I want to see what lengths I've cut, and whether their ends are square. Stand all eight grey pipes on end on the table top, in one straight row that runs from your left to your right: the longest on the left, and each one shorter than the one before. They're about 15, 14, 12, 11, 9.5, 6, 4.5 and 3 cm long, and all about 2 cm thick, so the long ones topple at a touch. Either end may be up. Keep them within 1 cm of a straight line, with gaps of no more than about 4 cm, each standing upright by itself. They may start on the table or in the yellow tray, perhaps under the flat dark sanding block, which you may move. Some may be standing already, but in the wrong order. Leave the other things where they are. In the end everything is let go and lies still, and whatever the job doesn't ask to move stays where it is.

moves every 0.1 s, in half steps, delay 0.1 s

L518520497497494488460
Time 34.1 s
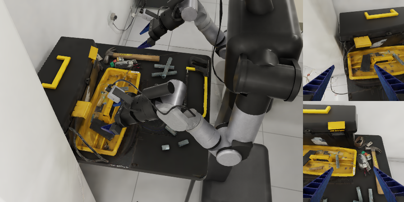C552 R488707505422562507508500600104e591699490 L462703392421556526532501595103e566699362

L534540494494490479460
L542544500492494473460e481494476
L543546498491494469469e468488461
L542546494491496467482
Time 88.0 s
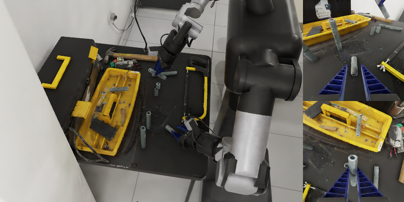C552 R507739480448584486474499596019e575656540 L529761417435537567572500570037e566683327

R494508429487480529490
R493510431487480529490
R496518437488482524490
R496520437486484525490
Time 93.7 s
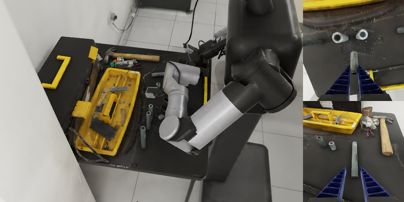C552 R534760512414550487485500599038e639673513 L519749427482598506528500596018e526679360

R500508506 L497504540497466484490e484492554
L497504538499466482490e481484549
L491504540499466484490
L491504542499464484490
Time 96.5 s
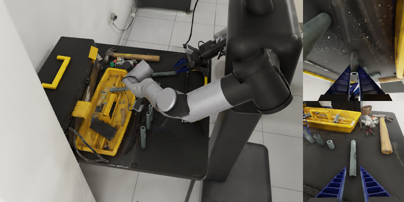C552 R534762513414550487485500599038e638674513 L508763462524592532420500559019e525677387

R491516498500504500500 L499498502501500502520
R484534496 L498498501501500502520
R488538495 L496474485500500500513
R493534496500502500500 L494448471
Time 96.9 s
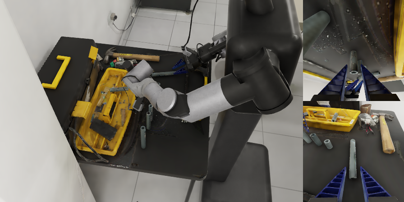C552 R532766513414550489487500599038e636677511 L508761462523592532419500559036e524677386

R497522497 L495456483
R498512501 L504460478501502502500
R499508502 L508452462
R498508501 L507444459499504502500e485484440
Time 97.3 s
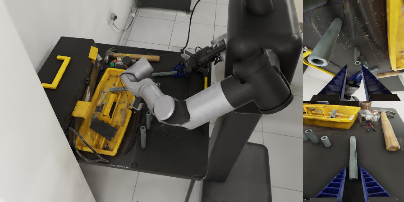C552 R531770512414550490488500599038e634681509 L508752456523592531419500559037e522676377

R500506500499500498469 L513446457e487484441
R504506501499500498469 L513452451
R506506500501500498483 L513462457
R506504500501500498489 L512464455499502502500
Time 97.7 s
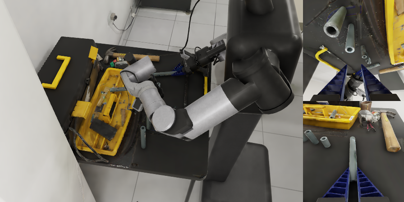C552 R530770512414549489488500599019e633681509 L509742446523593530420500560037e520673364

R506504500499500498489 L514464448
R504502501499500498489 L515466444
R504500501 L516472441
R501478496502512487490 L515478437
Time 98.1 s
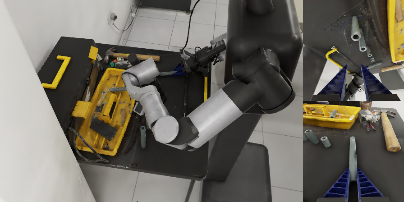C552 R531770512414550489488500599019e633680510 L512735435522593529420500561037e521671353

R497458490503522474490 L515482435
R489442468499522475490 L512488434e529498442
R483438457497520476490 L510492435500498500500e533498443
R480440452495522476490 L508498435
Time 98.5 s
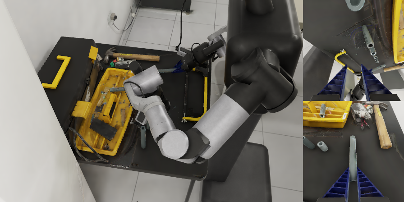C552 R531763511424565504505499600019e633674518 L514731421522593529420500560037e525669341

R475440451495522476490 L508500433
R477442448493522477490 L503504432
R477442448493524477490 L501508433502498499500
R478444444491524477490 L498512434
